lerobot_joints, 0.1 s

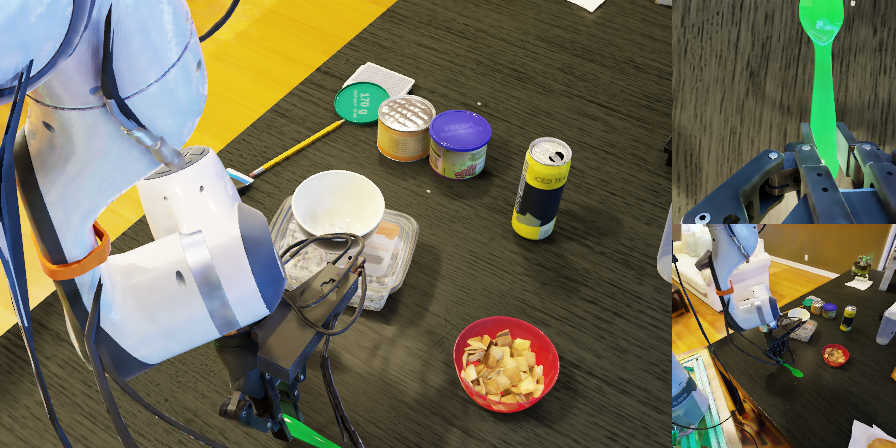R joints 17 21 -8 -149 -59 160 -43, 387 38 36, 6 -33 -94, -94 -34 6, 20. Camera 107 -359 862, 46 52 -73, 75 -66 0
{"j1.pos": 16.9, "j2.pos": 20.7, "j3.pos": -7.9, "j4.pos": -148.8, "j5.pos": -58.7, "j6.pos": 160.3, "j7.pos": -43.3, "grip.pos": 23}

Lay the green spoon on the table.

{"j1.pos": 18.5, "j2.pos": 25.3, "j3.pos": -9.2, "j4.pos": -144.4, "j5.pos": -61.6, "j6.pos": 162.0, "j7.pos": -39.2, "grip.pos": 0}
